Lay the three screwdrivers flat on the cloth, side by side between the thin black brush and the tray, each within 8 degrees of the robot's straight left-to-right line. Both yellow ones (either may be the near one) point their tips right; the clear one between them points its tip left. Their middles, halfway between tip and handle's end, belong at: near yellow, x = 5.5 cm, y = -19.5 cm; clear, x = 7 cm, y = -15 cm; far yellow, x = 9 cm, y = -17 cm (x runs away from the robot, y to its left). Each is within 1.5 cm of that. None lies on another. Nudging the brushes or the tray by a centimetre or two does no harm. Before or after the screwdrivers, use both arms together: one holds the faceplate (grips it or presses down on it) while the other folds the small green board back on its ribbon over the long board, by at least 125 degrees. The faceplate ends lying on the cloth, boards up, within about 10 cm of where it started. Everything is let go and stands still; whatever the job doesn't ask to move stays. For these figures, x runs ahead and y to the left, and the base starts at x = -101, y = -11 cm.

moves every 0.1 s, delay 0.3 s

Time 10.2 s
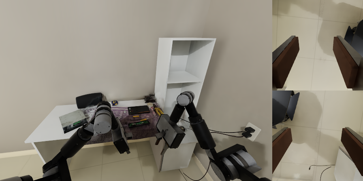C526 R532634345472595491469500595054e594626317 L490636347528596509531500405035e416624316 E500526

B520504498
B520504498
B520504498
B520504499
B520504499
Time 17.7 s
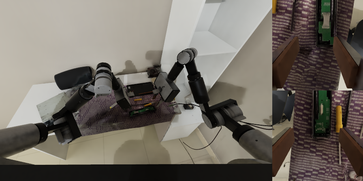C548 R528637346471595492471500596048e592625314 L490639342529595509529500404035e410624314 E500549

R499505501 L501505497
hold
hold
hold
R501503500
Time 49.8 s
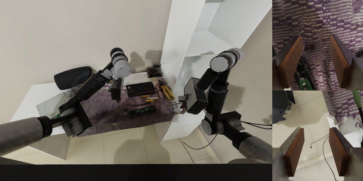C549 R560629328490599502518500598027e592632307 L473635350490599501505500600028e423612318 E500549

hold
hold
hold
hold
hold
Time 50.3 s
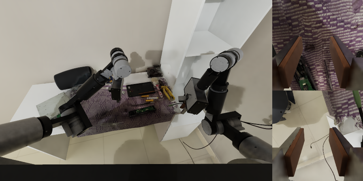C549 R560629328490599502518500598027e592632307 L473635350490599501505500600028e423612318 E500549

done
